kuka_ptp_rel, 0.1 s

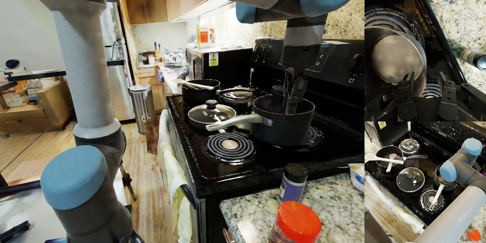R joints -185 -83 97 -105 -90 24, 542 82 205, 0 0 -100, -49 -87 0, 40. Camera 181 -315 404, 13 89 -44, 98 -18 -8

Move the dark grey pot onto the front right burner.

GRIP(40.5)
